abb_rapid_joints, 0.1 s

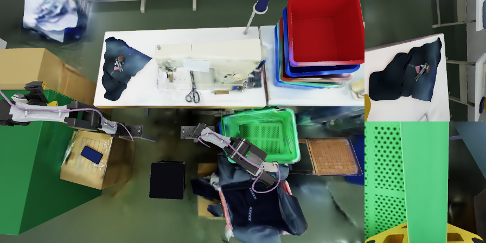R joints -125 130 66 -2 -38 -32, -161 -642 -63, 33 -61 -73, -94 -19 -27, 11. L joints 90 82 95 -89 53 -4, 132 481 326, 80 14 -58, 59 -12 80, 93. Camera -116 -205 952, 19 8 -98, 3 -100 -7
T_ROB_R: MoveAbsJ [-124.6,130.3,65.6,-1.8,-37.6,-31.7], vmax, fine, tool0;
T_ROB_R: g_MoveTo 11.2;
T_ROB_L: MoveAbsJ [90.0,82.2,94.7,-88.9,53.4,-4.0], vmax, fine, tool0;
T_ROB_L: g_MoveTo 93.0;

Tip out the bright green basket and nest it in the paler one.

T_ROB_R: MoveAbsJ [-124.7,130.3,65.7,-2.2,-37.9,-30.9], vmax, fine, tool0;
T_ROB_R: g_MoveTo 0.0;
